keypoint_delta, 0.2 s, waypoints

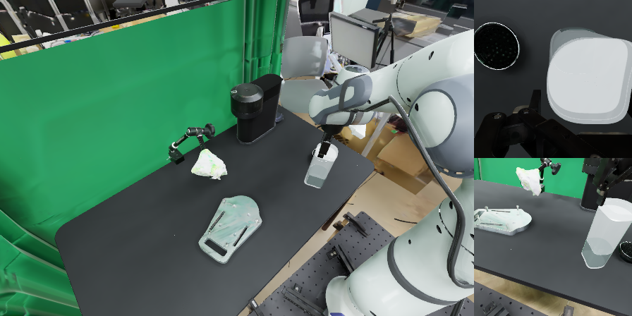R 342 676 621, 0 100 0, -40 0 -92, 83. Camera 879, 0 76 65, 100 0 0

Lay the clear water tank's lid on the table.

R501500498500501505500501496
